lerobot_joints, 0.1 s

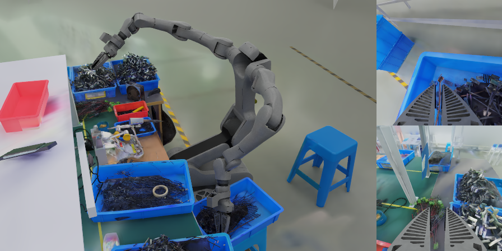R joints 25 -59 -93 -53 72 -54 27, 778 -483 261, 76 13 -64, 17 -99 0, 34. L joints -21 73 162 -106 -124 -3 53, 384 577 -224, 21 51 -83, 44 -81 -39, 14. Camera 886 1480 1111, -28 -77 -56, -94 34 0
{"right_j1.pos": 25.3, "right_j2.pos": -58.8, "right_j3.pos": -93.4, "right_j4.pos": -52.7, "right_j5.pos": 72.3, "right_j6.pos": -53.8, "right_j7.pos": 27.0, "right_grip.pos": 28, "left_j1.pos": -20.7, "left_j2.pos": 73.2, "left_j3.pos": 161.7, "left_j4.pos": -106.4, "left_j5.pos": -124.1, "left_j6.pos": -2.7, "left_j7.pos": 53.4, "left_grip.pos": 11}

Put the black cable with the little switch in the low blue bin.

{"right_j1.pos": 25.3, "right_j2.pos": -58.8, "right_j3.pos": -93.4, "right_j4.pos": -52.7, "right_j5.pos": 72.3, "right_j6.pos": -53.8, "right_j7.pos": 27.0, "right_grip.pos": 28, "left_j1.pos": -24.3, "left_j2.pos": 74.9, "left_j3.pos": 163.1, "left_j4.pos": -107.3, "left_j5.pos": -123.5, "left_j6.pos": -0.5, "left_j7.pos": 54.1, "left_grip.pos": 13}
